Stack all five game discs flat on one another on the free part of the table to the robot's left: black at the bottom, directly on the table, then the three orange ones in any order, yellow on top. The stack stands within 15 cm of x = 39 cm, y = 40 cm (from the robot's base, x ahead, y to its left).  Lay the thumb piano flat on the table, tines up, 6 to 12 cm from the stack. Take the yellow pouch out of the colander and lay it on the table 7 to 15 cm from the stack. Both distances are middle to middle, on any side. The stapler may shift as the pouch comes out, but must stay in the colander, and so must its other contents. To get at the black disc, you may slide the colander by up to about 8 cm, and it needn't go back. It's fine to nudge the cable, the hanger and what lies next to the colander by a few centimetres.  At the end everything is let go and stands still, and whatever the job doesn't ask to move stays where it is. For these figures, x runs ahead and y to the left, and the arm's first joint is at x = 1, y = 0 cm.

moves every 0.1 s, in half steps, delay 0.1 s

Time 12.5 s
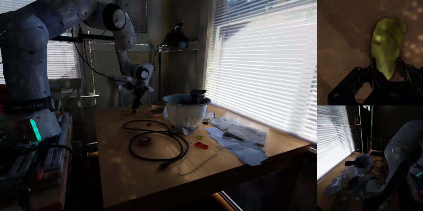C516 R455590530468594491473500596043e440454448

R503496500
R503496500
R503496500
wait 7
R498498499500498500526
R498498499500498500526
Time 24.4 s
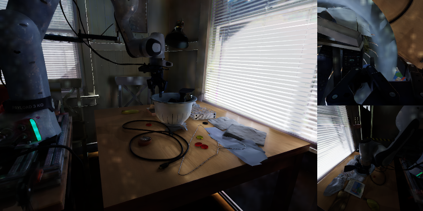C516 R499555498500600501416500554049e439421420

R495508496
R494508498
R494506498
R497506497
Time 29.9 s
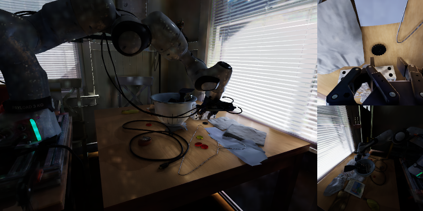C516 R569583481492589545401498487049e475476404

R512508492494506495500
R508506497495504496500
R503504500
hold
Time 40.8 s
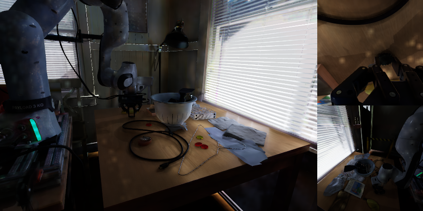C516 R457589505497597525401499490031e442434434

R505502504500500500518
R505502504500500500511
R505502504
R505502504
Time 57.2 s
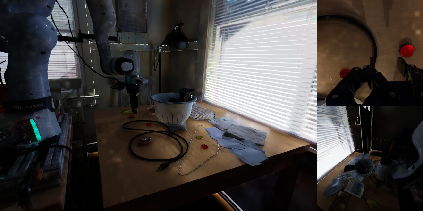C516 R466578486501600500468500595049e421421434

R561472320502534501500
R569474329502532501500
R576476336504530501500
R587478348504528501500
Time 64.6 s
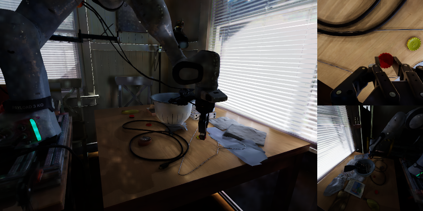C516 R548579415501600503537497593031e459436411

R287452538493462502490
R286462548493462499490
R294466557495460496490
R308468574497460497490
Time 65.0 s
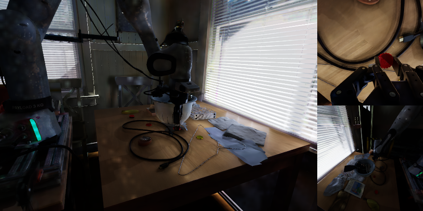C516 R519574423498600501519499598031e445422412

R319468589498460496490
R340472608500460497490
R354476622500464494490
R371480637500468494490
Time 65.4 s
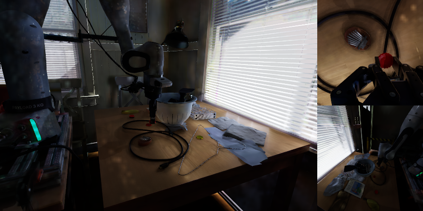C516 R492571439498600501497499600031e432413413

R381484646500470494490
R395488655498470496490
R406492660498470496490
R427496667498470496490
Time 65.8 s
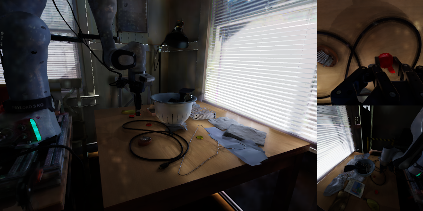C516 R472570461498600501477499597031e423411418

R443500676498470496490
R462518660496474499490
R473536644493478499490
R485558614493488499490
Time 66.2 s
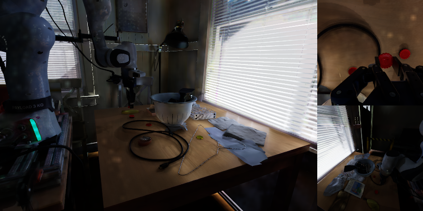C516 R460568486499600504460496591031e419413425

R492576594491496498490
R498584572491500498490
R502584562491502498490
R505570546494504498490
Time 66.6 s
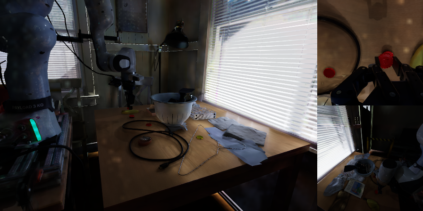C516 R456575498499600503455497589031e420420434

R510556535495504496490
R513544525497506495490
R514536520498506496490
R511526518498504496490
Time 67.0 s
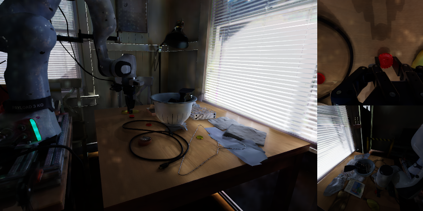C516 R456583502498600501454498589031e422426440

R510520516498504496490
R510514516498504496490
R511512515500504494490
R511512515500504494490
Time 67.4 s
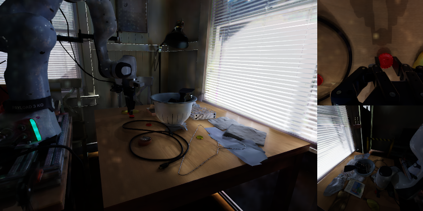C516 R456584502498600501454498589031e422428441

R509512514498504496490
R509512511498504496490
R508510507
R506506502
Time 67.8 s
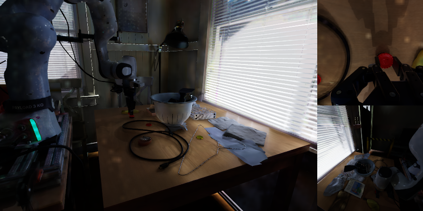C516 R456585503499600501455499590031e422429442

R506502500
R504498498
R503496497
R503496497
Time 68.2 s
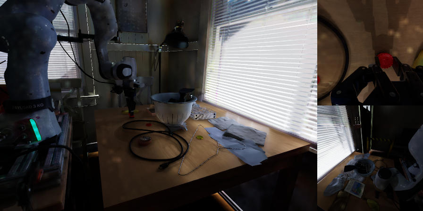C516 R457586504500600500456500590031e422430443

R500496497
R500496497
R498496499
R498496499
R498496499
R498496499
R503504503
R509512508
R509512508
R508512507
R506514505
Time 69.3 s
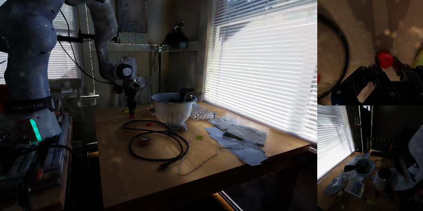C516 R458586504500600501456500590031e422430443

R505514504
R505512504500500500518
R505512504500500500518
R505510504500500500518
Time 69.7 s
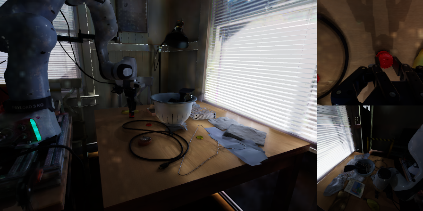C516 R458586504500600500456500590035e422430444

R504508501500500500510
R504504501
hold
hold
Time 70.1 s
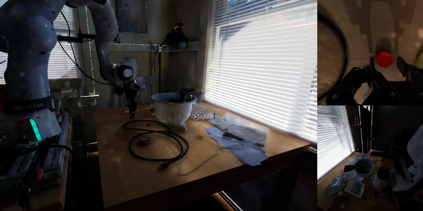C516 R458588505500600500456500590049e423431444

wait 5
R498480499
R497460497
R506434484504494498500
R512412465507486495500
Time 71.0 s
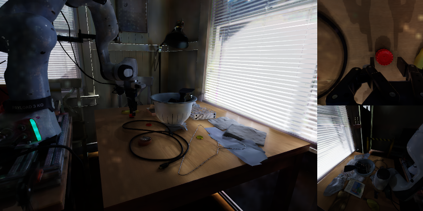C516 R459586506501600501456499590049e423430443

R526420427516468485500
R540434397524450476500
R546458368530438468500
R545476354532434467500
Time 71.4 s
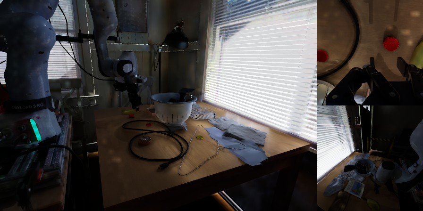C516 R466577500509599512442496582049e424424436

R542486357533432465500
R543488365534432466500
R541498395531440471500
R540514423527448475500
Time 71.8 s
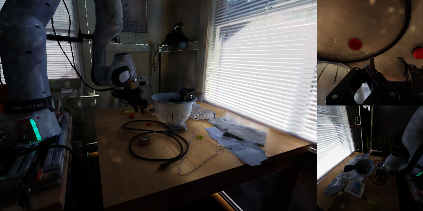C516 R476575480519592534418496557049e437423425

R541536456516466485500
R545548481511480491500e604570429
R540546500508488494500e576562455
R533540510504494495500
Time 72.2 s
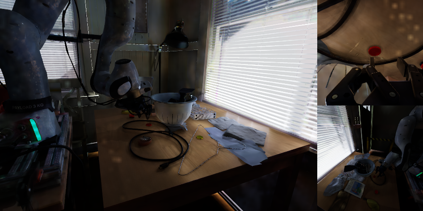C516 R482580469519588544410499543049e453430414

R520526517
R508514518
R505506515
R503502508
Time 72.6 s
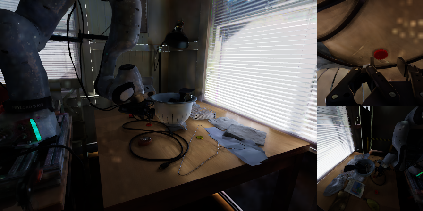C516 R485584471519587546409498541049e458435411

R505502504
R505502504
R502502504
hold
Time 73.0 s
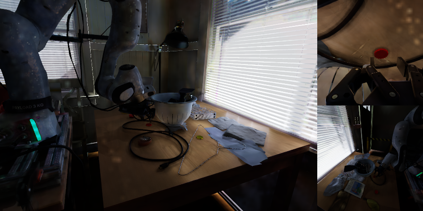C516 R485583471520587546409499541049e458435411

hold
hold
hold
hold
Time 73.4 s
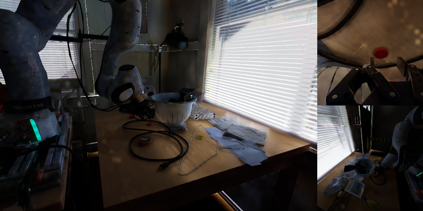C516 R485584471520587546409500541049e458436412

R508508507
R512516510
R515522513
R514522512
R511524509
R508524507
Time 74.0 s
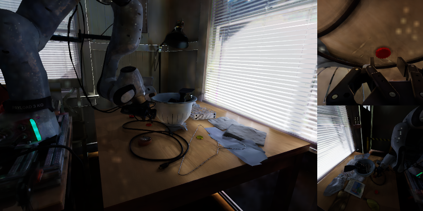C516 R487586473520586546409500541049e459438413

R507524504e517522496
R503522500e515522495
R500520500
R498514499
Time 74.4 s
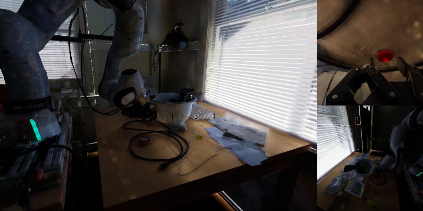C516 R488589474520587545409500541049e461441414

R503508497
R503502497
R504500495
R504500495
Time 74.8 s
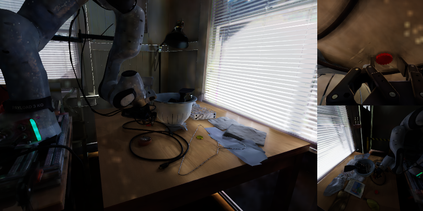C516 R487590474520587545409500541049e462442414

R504500495
R503500497
hold
hold
hold
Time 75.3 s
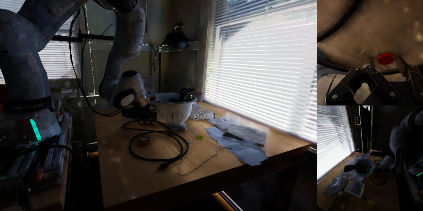C516 R488590474520587546409500541049e462443413

hold
hold
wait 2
R498500499500500500460
R498500499500500500460
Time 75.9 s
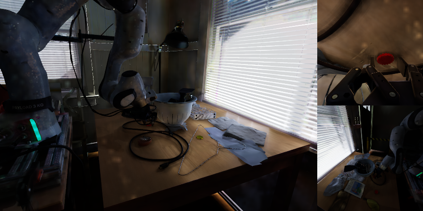C516 R488590474520587546409500541047e462443413

R498500499500500500460
R494502498499498502465
R494504498499498502470
R494504498499500502470
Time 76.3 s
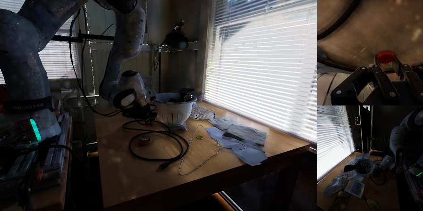C516 R488590474521586546409500541031e462443413

R495504496499500502470
R495504496
R495504496
R495504496
R495504496
R484488494
R475474492
R454444492
R440414493
R424388524489500504490
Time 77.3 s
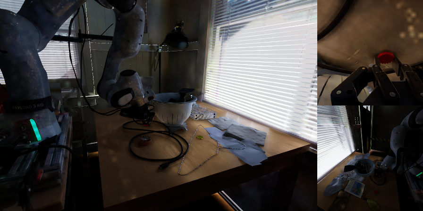C516 R482588474518587546409497540031e459439413

R412374553478500504490
R407386589468500507490
R406398617466502505490
R432416600479504503490
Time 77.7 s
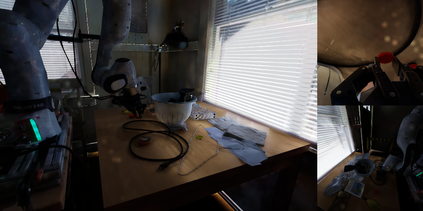C516 R469580481512593535408497539031e447427418

R454444595494506498490
R478476584505508494490
R502514568519510487490
R510538567530510484490
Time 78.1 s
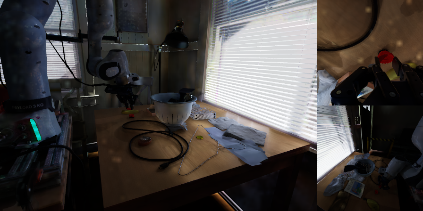C516 R456573496510595530407498537031e430422429

R514548563534510482490
R511552560534508485490
R512540553528508490490
R517526547521508494490
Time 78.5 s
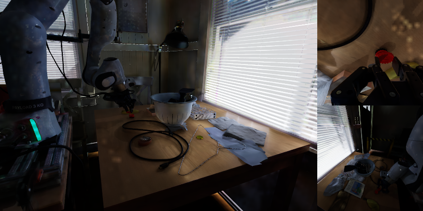C516 R455581499517590539407501538031e434430436

R523510541515506495490
R527500536514506493490
R522492532511506494490
R519492527511506494490
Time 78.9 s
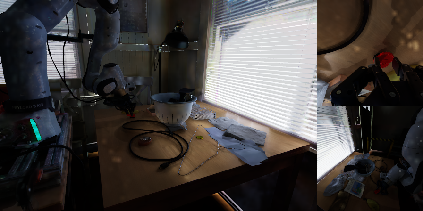C516 R456585502517589542408499539031e437436439

R516492524510504495490
R514492523510504495490
R513492522510504495490
R513492522510504495490e496506507
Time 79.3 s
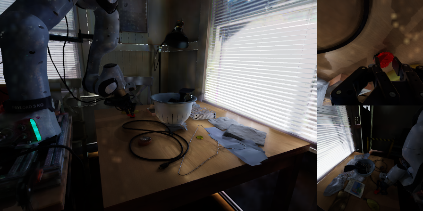C516 R456585502518589543408500539031e435436441

R511492520508504497490e500506506
R508492515508504497490e506506500
R506492508507502498490
R505492504
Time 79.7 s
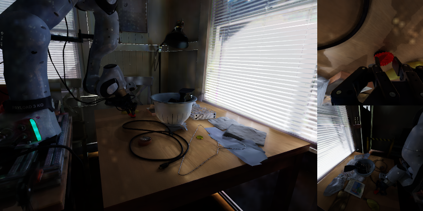C516 R457585505519587544408500540031e434437442

R502492501
R503494500
R501494498e507496492
R500496500e507496492
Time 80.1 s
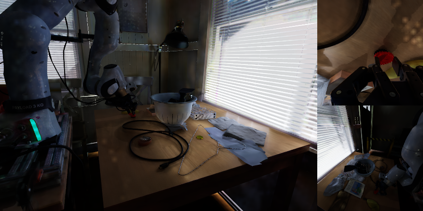C516 R458585505519587545409499541031e434437442

R498496499
R498496499
R498496499
R498496499
R498498499
R497498497
R497498497e505496494
R500500503499500502490
R503500508
R505502510
R509504514
R510506516
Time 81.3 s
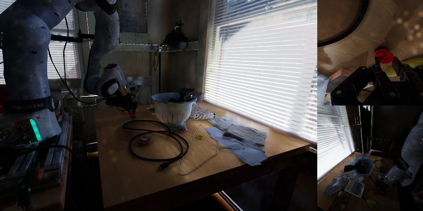C516 R458584506520586546409499541031e434437442

R508508515
R505512510
R503514505
R502514501
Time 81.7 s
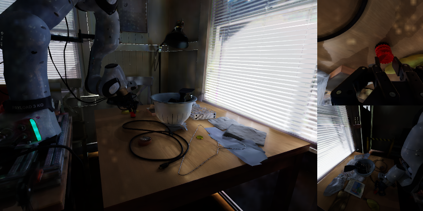C516 R460583508521586547409500541031e434437442

R502514501
R502514501
R502512501
R502510501
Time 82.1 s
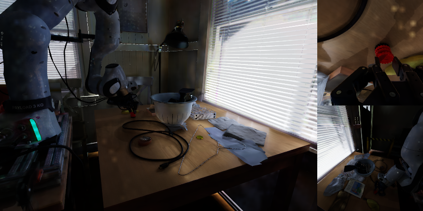C516 R459584508520587546408499540031e434437442

R500508500
R499506502
R499504502
hold
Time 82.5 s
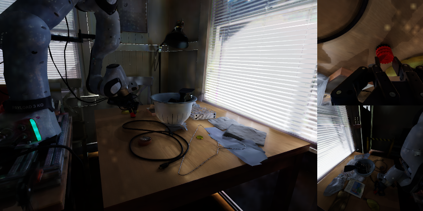C516 R460585508519587545409499541031e434437443

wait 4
R503502503
R505506504
R505506504
R503506503
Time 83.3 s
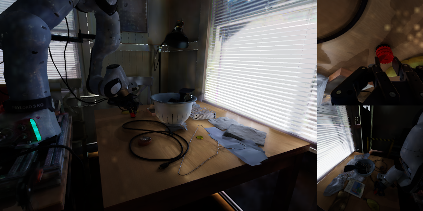C516 R460585508519587545409499541031e434438443

R502504501500498500518
R500504500500498500518
R501504498500500500518
R501502498500500500510
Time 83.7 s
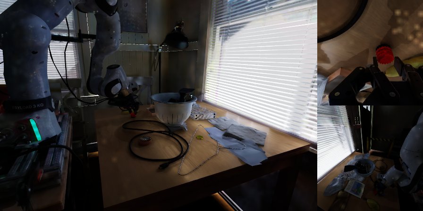C516 R460586509519587545409499540047e434438443

hold
R502496501
R502496501
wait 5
R501478498
R501458498
R505428485493500502500
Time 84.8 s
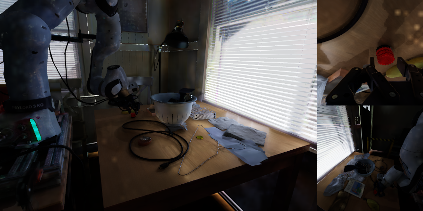C516 R461585509519587546409499541049e434438443

R505406467485500505500
R504408443460500518500
R505418427444500525500
R501436435450500521500
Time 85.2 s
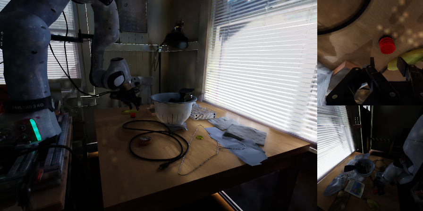C516 R463578507515592537409499540049e431429437

R502446433445498524500
R496466428437496527500
R501478389452480519500
R509480359471464509500
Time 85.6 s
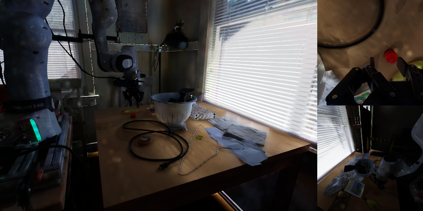C516 R464570496503600508408499540049e425418428

R516488323487446502500
R515490296493436502500
R538486297499432502500
R556482310503430500500
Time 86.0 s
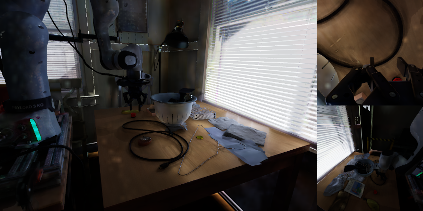C516 R469571472499600498402499517049e426414420

R579482333506434500500
R594484349506436500500
R613488370504436498500
R627492385504434498500
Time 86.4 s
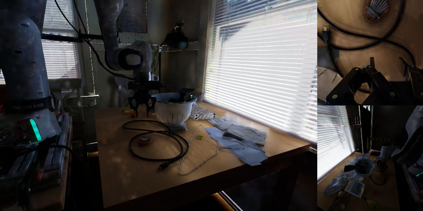C516 R483570445498600498401498486049e431411408

R644498413504430498500
R660508435502428501500
R674520471500428503500
R684532498500426506500
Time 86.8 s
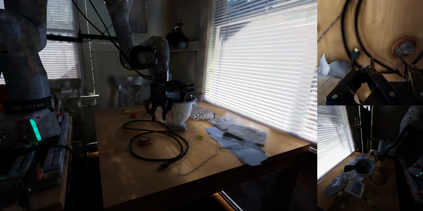C516 R505567427501600499411501455049e438413400

R686542529500430506500
R686550545502432507500
R662564551503442505500
R641572551503452505500
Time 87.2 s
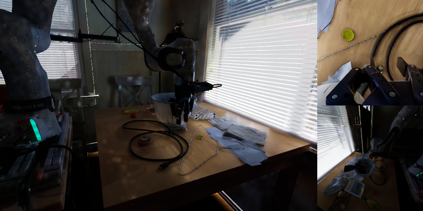C516 R535570428501600498433499426049e453425398

R608584546503468505500
R585588542503480505500
R559576536502488504500
R542562531503492503500
